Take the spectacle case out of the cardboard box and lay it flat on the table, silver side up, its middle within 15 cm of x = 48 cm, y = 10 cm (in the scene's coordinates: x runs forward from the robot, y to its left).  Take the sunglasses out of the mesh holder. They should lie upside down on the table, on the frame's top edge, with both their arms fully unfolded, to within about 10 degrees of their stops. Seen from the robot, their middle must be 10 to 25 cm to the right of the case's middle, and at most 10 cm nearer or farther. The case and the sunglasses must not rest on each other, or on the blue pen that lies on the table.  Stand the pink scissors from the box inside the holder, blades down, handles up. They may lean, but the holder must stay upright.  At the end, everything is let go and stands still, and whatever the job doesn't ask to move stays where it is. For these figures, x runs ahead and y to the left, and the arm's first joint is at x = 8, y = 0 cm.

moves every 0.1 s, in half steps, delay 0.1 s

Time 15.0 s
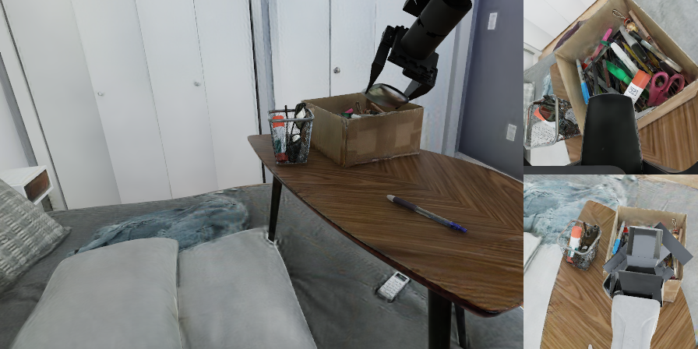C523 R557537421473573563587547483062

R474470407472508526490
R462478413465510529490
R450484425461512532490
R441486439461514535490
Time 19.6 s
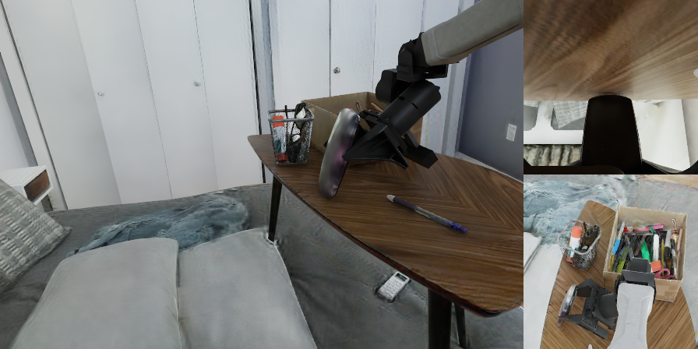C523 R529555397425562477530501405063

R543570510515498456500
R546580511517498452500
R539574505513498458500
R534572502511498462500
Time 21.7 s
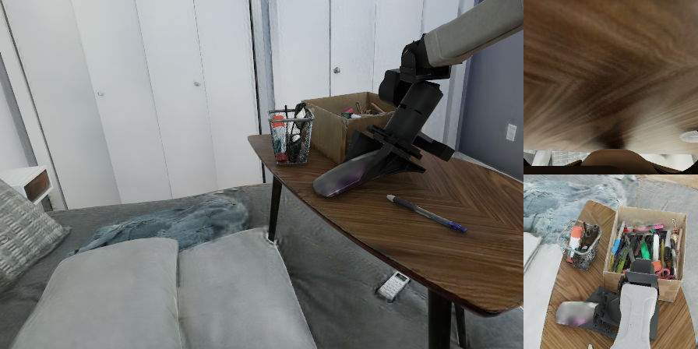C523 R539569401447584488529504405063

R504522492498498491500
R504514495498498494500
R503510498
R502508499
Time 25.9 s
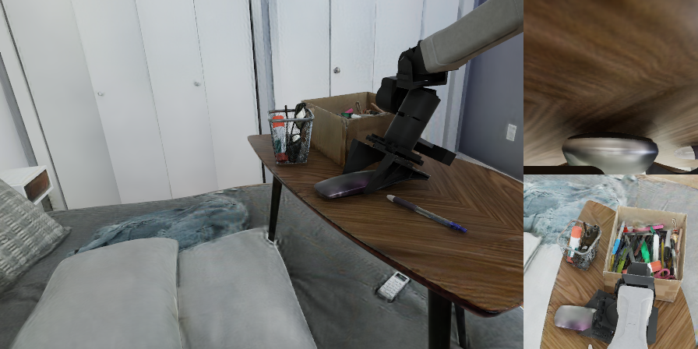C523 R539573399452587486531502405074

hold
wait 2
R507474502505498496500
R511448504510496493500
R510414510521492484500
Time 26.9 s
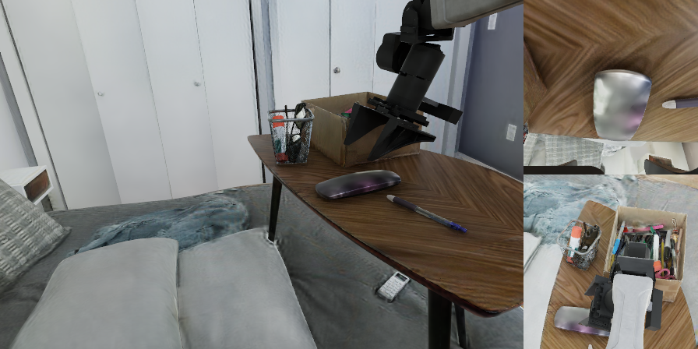C523 R540555401460592497534512407074

R467474503539484463500
R470474507541486461500
R474466512544488462500
R474456515547488462500
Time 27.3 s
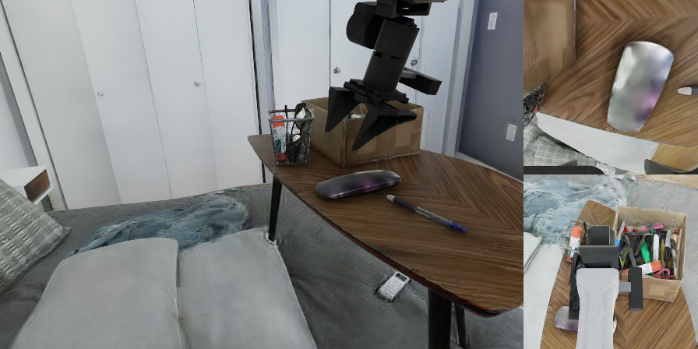C523 R531549400474596512546523414074

R474452515547488462500
R475454514547488462500
R475458517545488461500
R478468517544488459500
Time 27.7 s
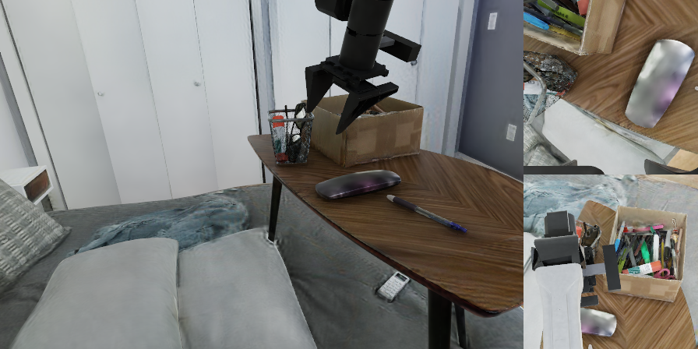C523 R524540399486593533556535425074

R474478522544488459500
R479510526539490453500
R486530528535490451500
R491534537535490451500
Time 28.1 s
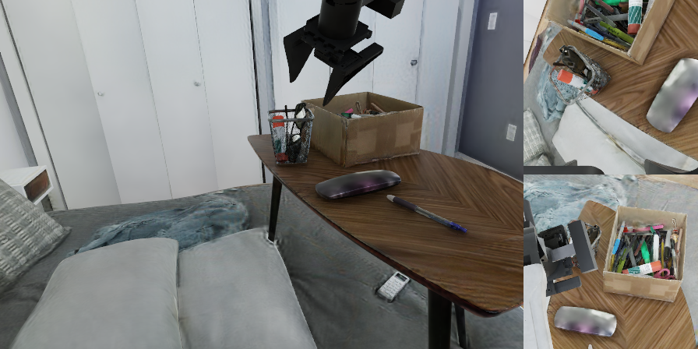C523 R518528400495583555566544439074

R494526545538490451500
R498524547533492457500
R503530538527492462500
R507536532521492464500
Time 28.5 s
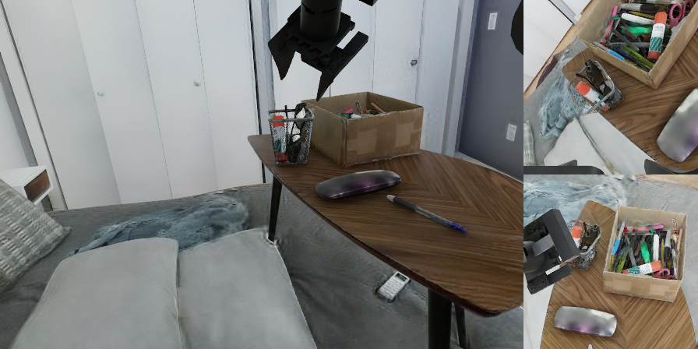C523 R515526405504570571575545451074

R514542522517494462500
R516522528524490462500
R513502538533488460500
R521494531528488461500
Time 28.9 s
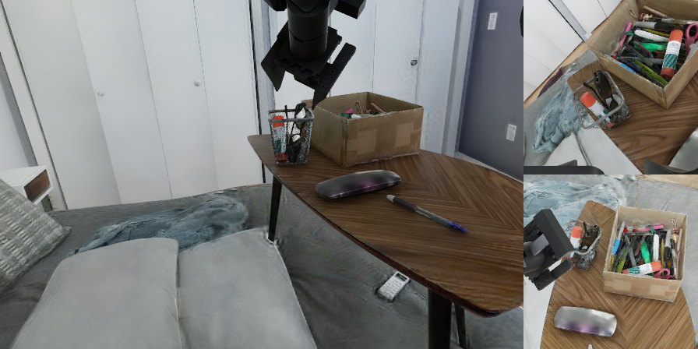C523 R514531412509559580582542460074

R527502522523492460500
R526510518517492462500
R523514517516494465500
R522516529523492460500
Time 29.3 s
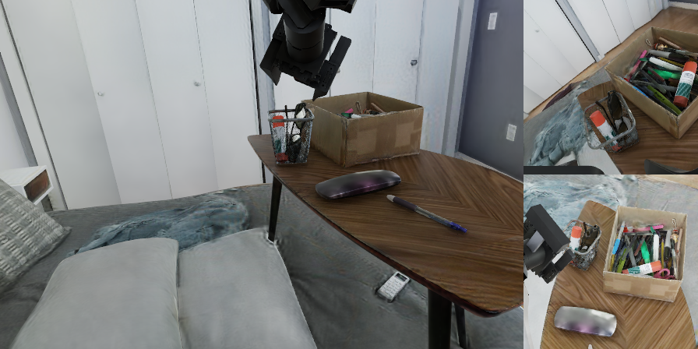C523 R514529417510545589587538470074

R525516539527490457500
R532526549524492452500
R535538553515494451500
R537544562507498457500
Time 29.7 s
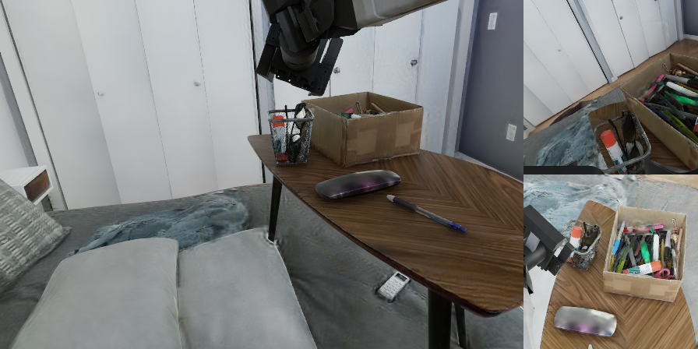C523 R513527424508526596592536483074

R540564565501500462500
R530584563496502468500
R513584548492500473500
R503568540493498480500
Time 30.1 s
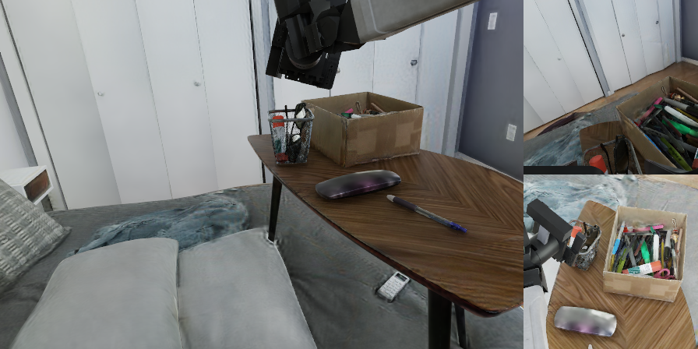C523 R518528433511519598595526484074

R498552537498496487500
R501544537497496490500
R502550536496498488500
R504558535496498488500
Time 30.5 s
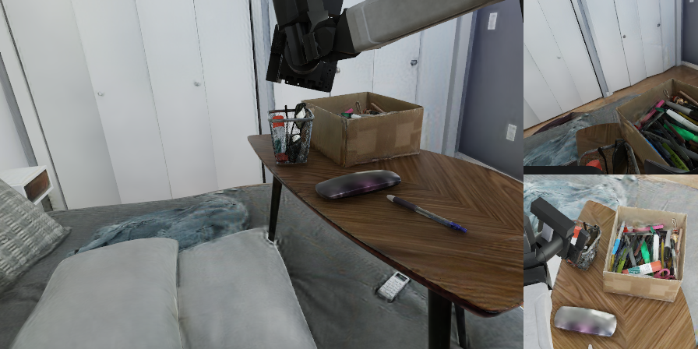C523 R518529436511517598596523486074

R502560526494498489500
R502562526494498489500
R502558529494498489500
R500558530494498489500
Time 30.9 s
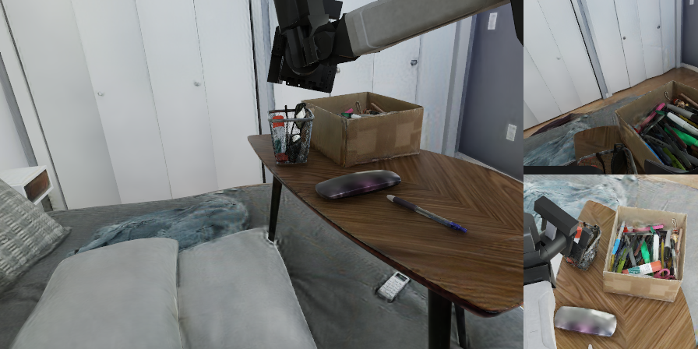C523 R518530439511516598596522486074

R502556526494500489500
R503554520494500489500
R502552516494500492500
R501552514494500492500
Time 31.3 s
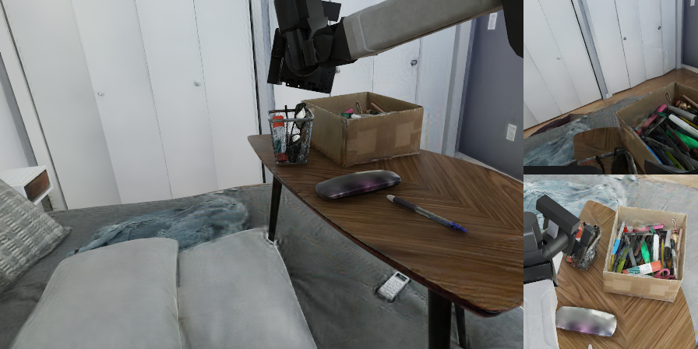C523 R518531440511516598597521486074

R502552516494500492500
R502552516494500492500
R502548513494500492500
R503534508495500494500
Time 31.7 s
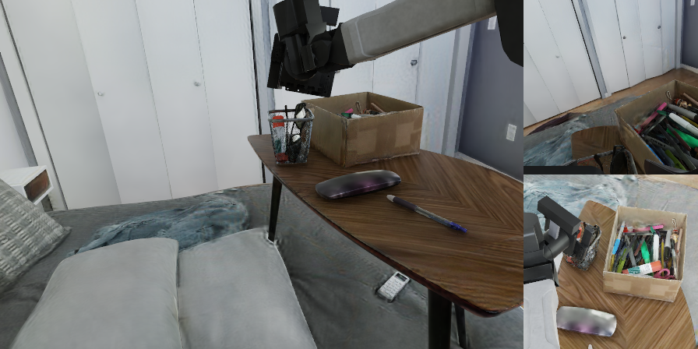C523 R518535441511517598597520486074

R500512503
R497494500
R497490500
R499496498
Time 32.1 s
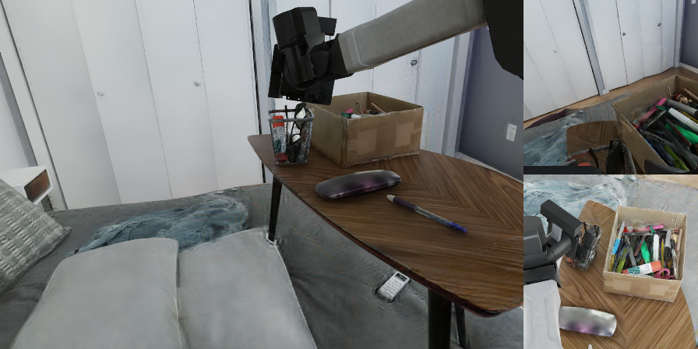C523 R519538442511518598597517486074

hold
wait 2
R502506506500500500491
R504512515500498500491
R507518522500500500490
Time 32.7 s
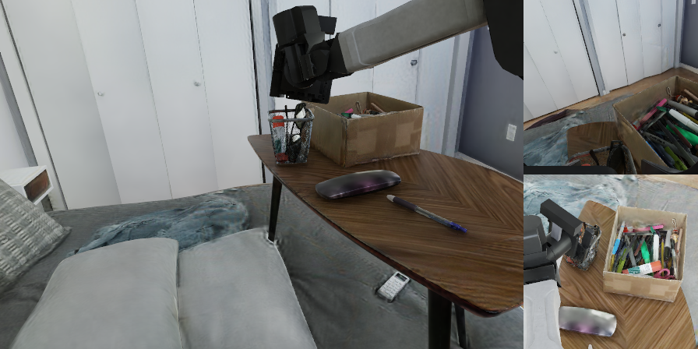C523 R518537443511518598597518486064

R509524528500500500494
R511528532500500500487
R509530531500500500495
R507524530500500500486
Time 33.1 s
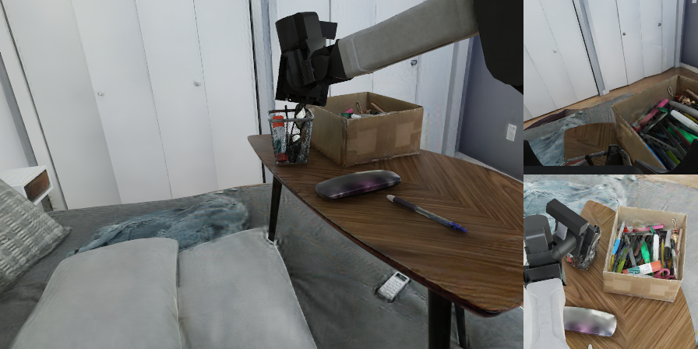C523 R520540446511518598597517486047

R506522528
R504516525
R504514525500498500505
R504514522
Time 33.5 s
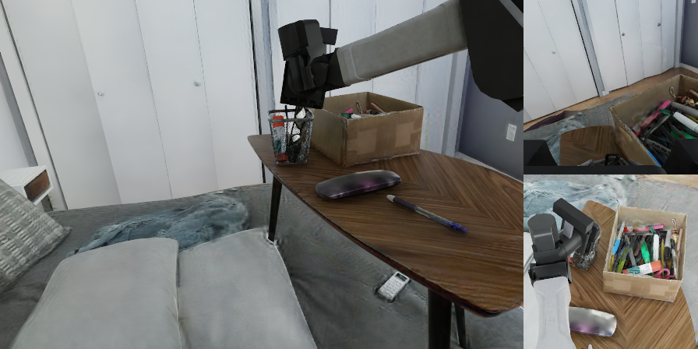C523 R520542450511518598597518486039

R506514521
R506516521
R504516519
R504516515
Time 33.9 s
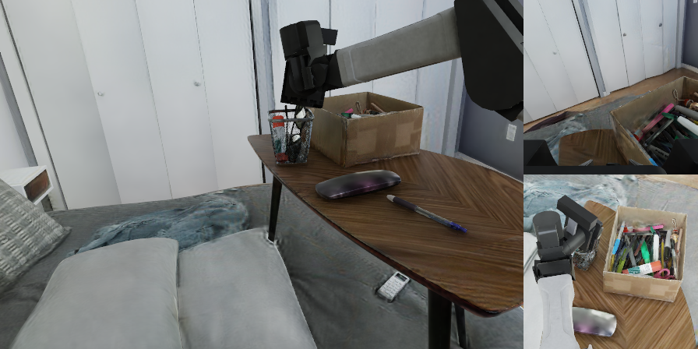C523 R521543454511517598597519486039

R504516515
R505516516
R505514514
R504516509
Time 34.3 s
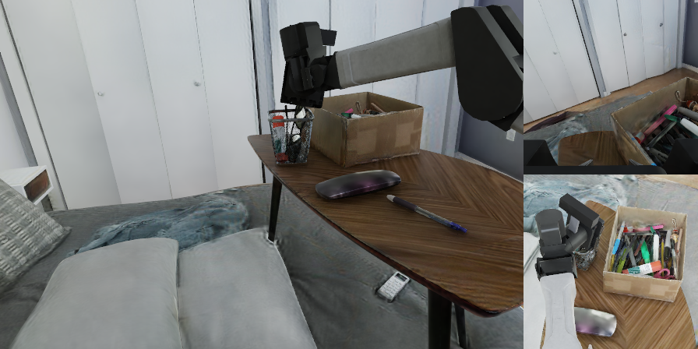C523 R521543456510517598597519486039

R505514506
R504514505
R502512503
R504514502
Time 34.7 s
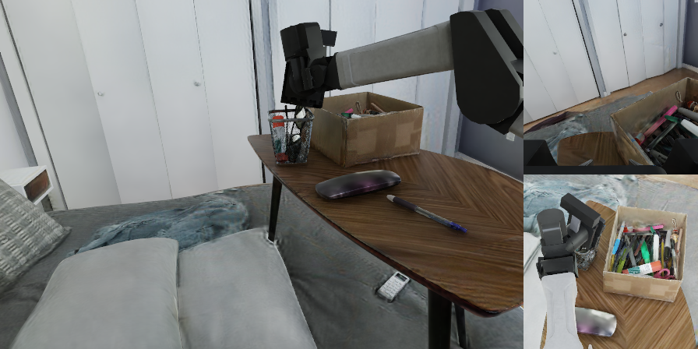C523 R521543456510517598597519487039

R504514502
R504510502
R503508500
R500508500
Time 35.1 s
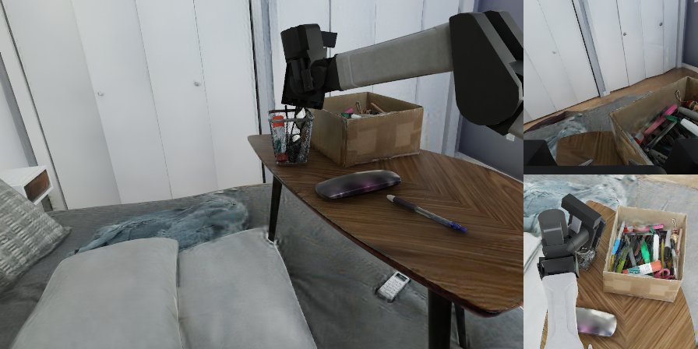C523 R521544457510518598597518486039

R499504498
hold
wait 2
R499502498499500498493
R499502498499500498493
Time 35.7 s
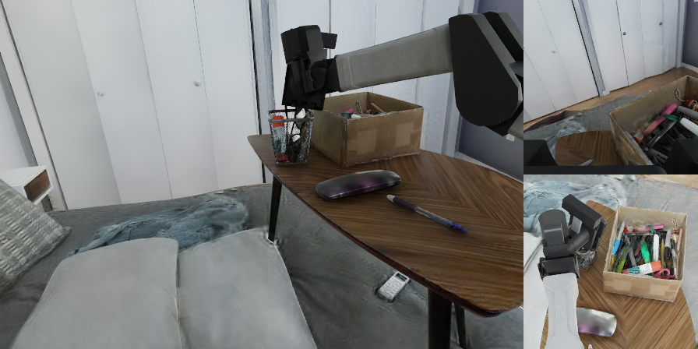C523 R521545457511518598597518486035

R500502500500500500487
R498500501500500500487
R498500501500500500487
R500498500500500500489
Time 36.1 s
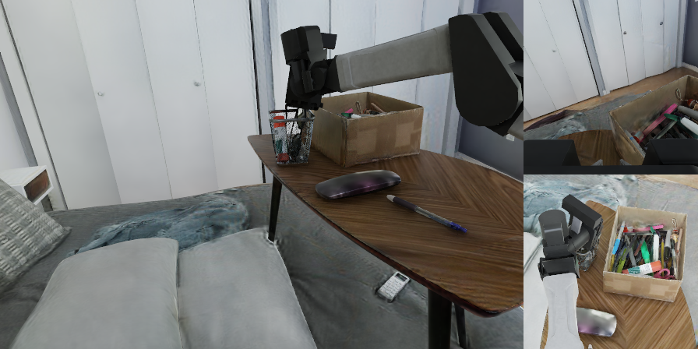C523 R521545457510518598598518487018

R500500500500500500493
R500500500500500500490
R500500500500502500494
R500500500500500500494
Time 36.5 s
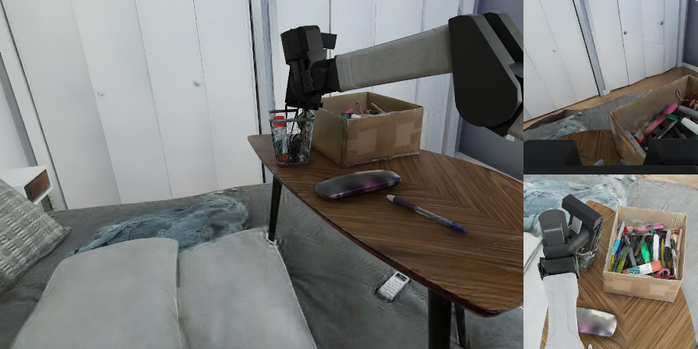C523 R521545457510518598598518487017

R500500500500500500494
hold
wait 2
R500486500503500500490
R500470500507502500490
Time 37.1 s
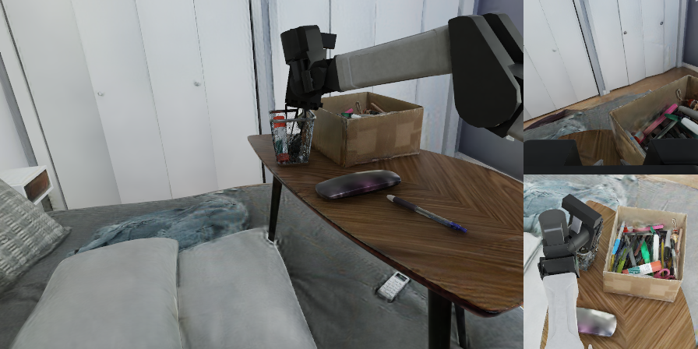C523 R521545457510518598598518487017

R502458496509502498490
R502446493512502499490
R502434493513502500490
R504422492513502500490
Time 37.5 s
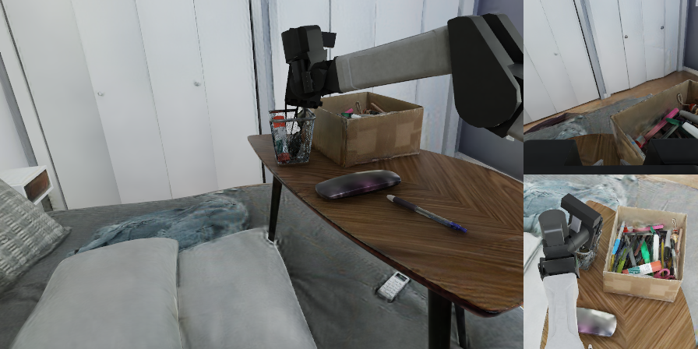C523 R521544457510516598598517487017

R504388489520502500490
R502360486524502502490
R506342481526502501490
R506356481522504503490
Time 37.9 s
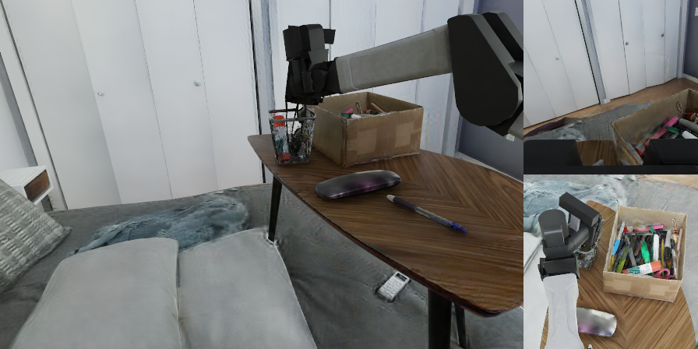C523 R521540458510511599598515488016

R502350476525502503490
R499350473525502503490
R499346468526502501490
R500352467524502502490
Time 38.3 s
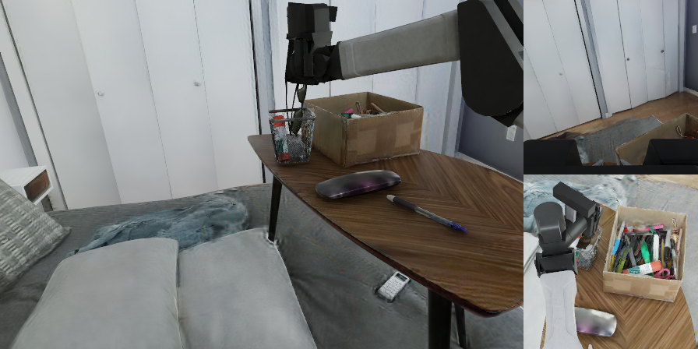C523 R522527458510501599598515490016

R501354469522502503490
R503366470521502504490
R505372474520502507490
R506380475519502508490
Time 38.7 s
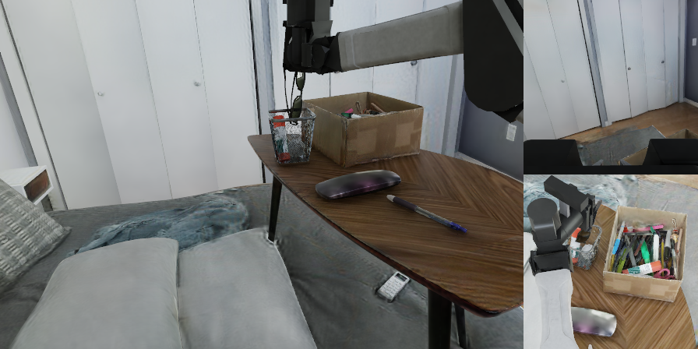C523 R521521456510496599599512491016

R506386475516502511490
R505386476517500512490
R503386475517500512490
R503388475517500512490
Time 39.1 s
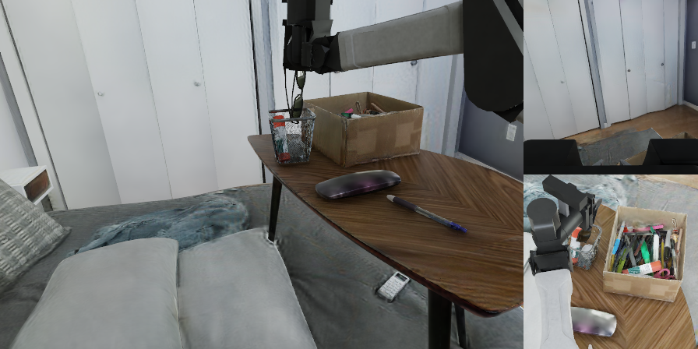C523 R521520456510495599599511490016

R503390475515500514490
R503402478514500512490
R505428484510502510490
R504464492505502504490
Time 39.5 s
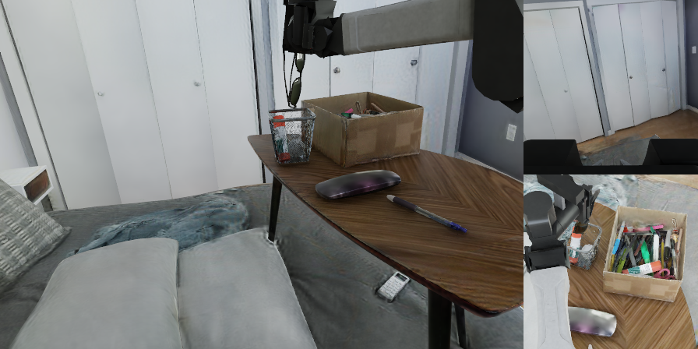C523 R521508454510490599598516492016

hold
R501518504
R498520504
R498520504
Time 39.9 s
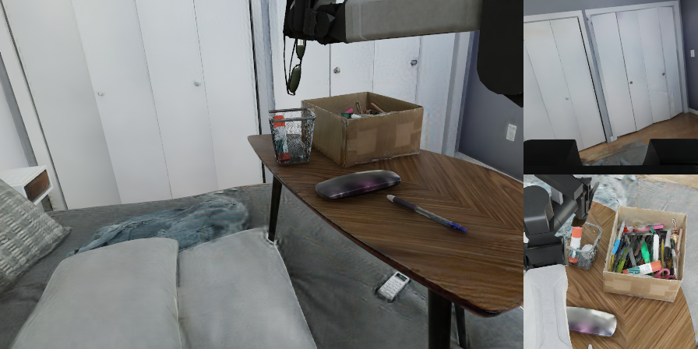C523 R522503453511488599598518491016

R498520504
R498520504
R498518504
R498518504
R498518504
R498518504
R498518504
R498518504
R498516504
R498516504
R498514504
R500508503
hold
R502494499
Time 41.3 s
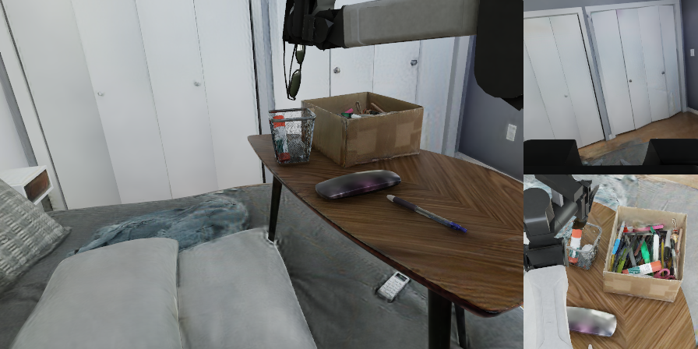C523 R521506453511489599598517491016

R502494499
R502494499
R508492491497496502490
R517488482493494500490
R521480471491492502490
R521446464495488506490
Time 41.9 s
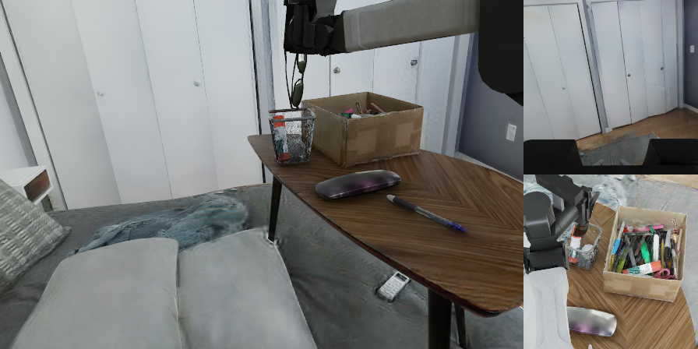C523 R522513453510495599599512490016

R530416457497486512490
R538404454495484514490
R542412453492484513490
R545424456491482514490
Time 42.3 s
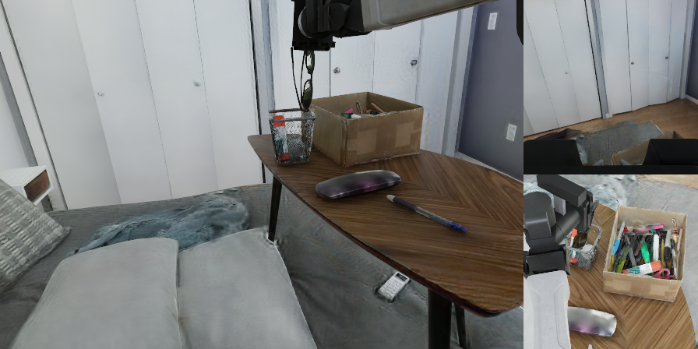C523 R525511446505504600599509495016

R550448450482478513490
R555466441476472511490
R557476439471468512490
R552478440470466513490
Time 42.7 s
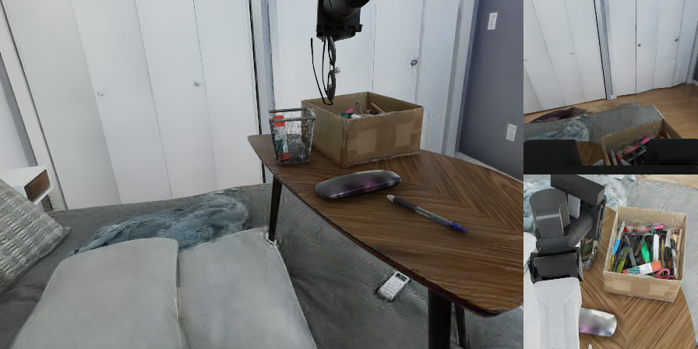C523 R534509439496520598600508502016

R547482439470466513490
R541488439468464514490
R539494435467464513490
R539496435467464513490
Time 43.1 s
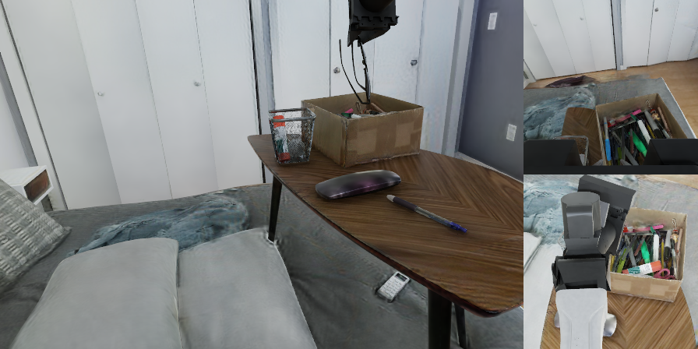C523 R545512431484541590599510513016

R539496435467464513490
R540496434468462511490
R541498441470462510490
R543496447473460511490
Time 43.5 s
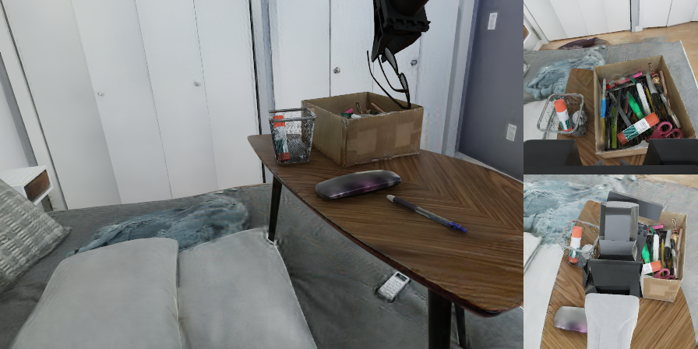C523 R555520421472562573596516523016

R541494459478464511490
R541502471484466512490
R526504481490472510490
R525524486489474508490
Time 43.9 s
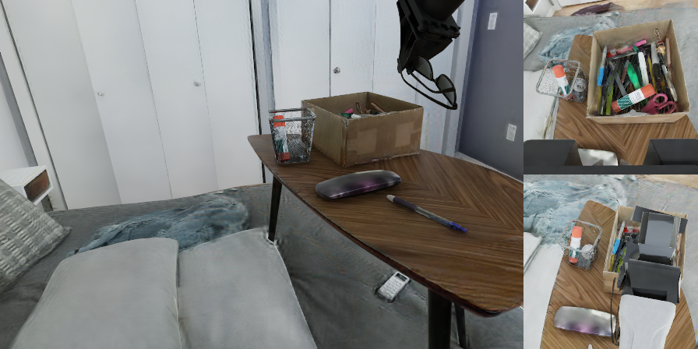C523 R564524415462573557592523532016

R529544488486476505490
R534554489484478505490
R541564491482480503490
R543572490481480502490
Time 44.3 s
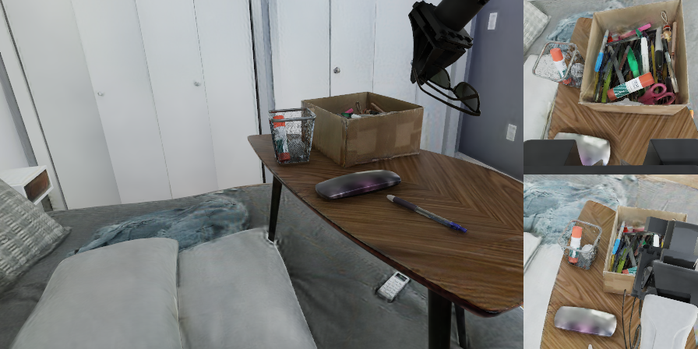C523 R570530414456576548588527539016

R544578492481480502490
R530556493487484502490
R528554494488484504490
R532554493488484504490
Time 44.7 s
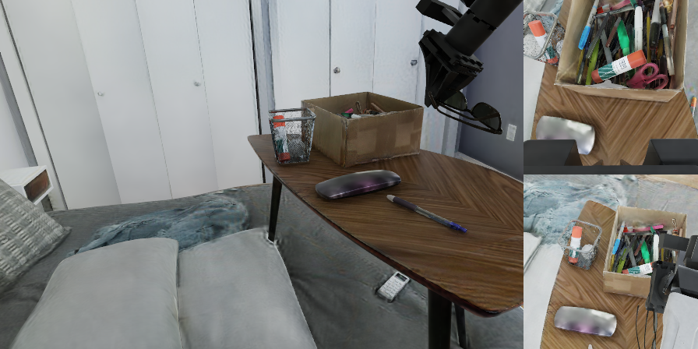C523 R577541413454581537586530542016

R542568496484484505490
R533550500490488503490
R526546508492488503490
R520536513495486504490
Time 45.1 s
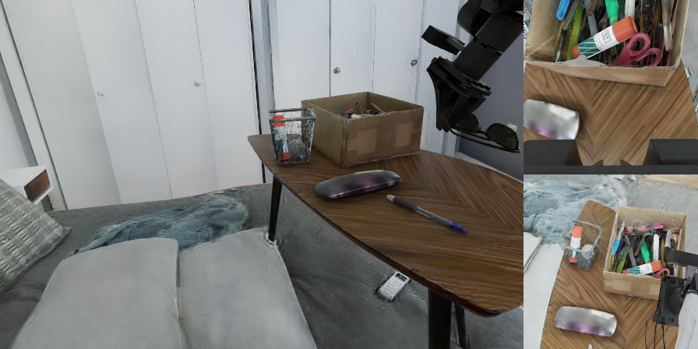C523 R583553412452584525583534544016

R518540517496488505490
R520538513496490505490
R513532510498492504490
R508520514500494503490
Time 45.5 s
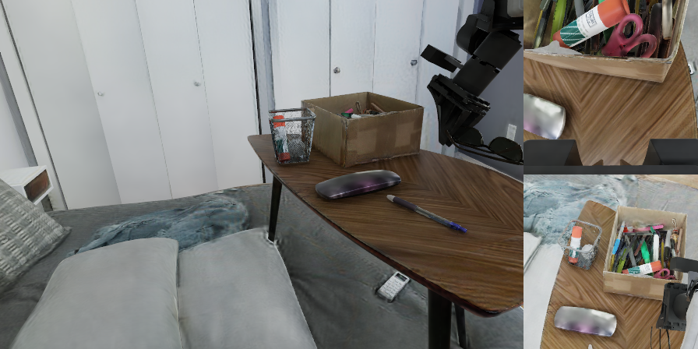C523 R586561413451585518581536546016

R504514515501496504490
R502512513
R503512510499498506490
R504506509
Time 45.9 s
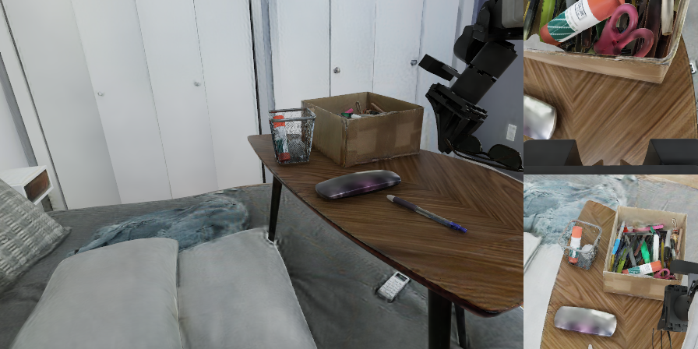C523 R586565414451586516580537548016

R504506509
R504506509500498503490
R504510509
R504508509
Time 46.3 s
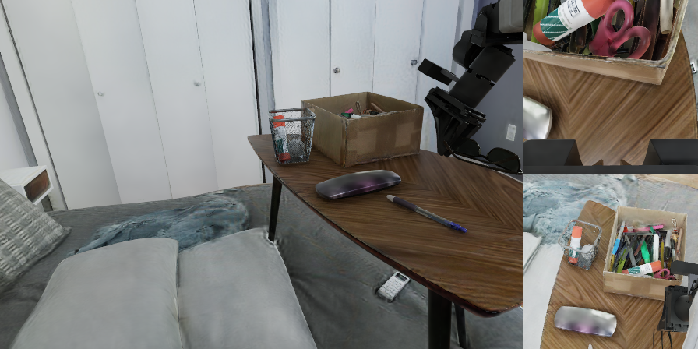C523 R587567415450586515579537548016

R504502505
R503496508
R503494508
R503494508
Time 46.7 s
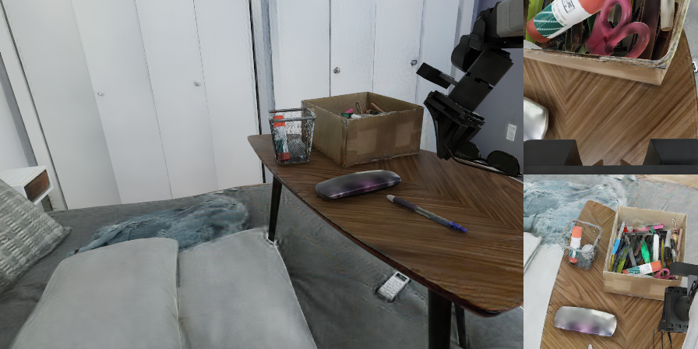C523 R587568415450586514579538549016

R504496505
R502496503
R502498503
hold
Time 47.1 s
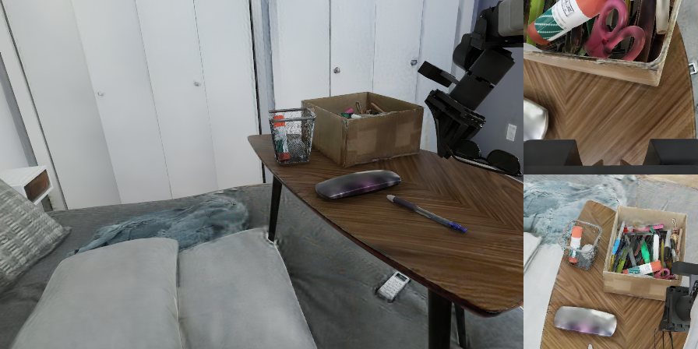C523 R587567416450585515579538549016

hold
hold
hold
R499508498
